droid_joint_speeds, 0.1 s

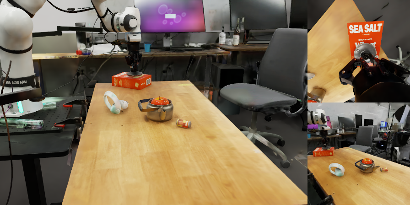R joints 33 38 15 -98 -14 136 93, 466 486 100, 0 1 -100, 62 78 0, 24. Camera 399 -1084 435, 11 94 -33, 99 -12 0

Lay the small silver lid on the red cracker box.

[0.00, 0.04, 0.00, 0.00, -0.02, 0.03, 0.01, 0.99]
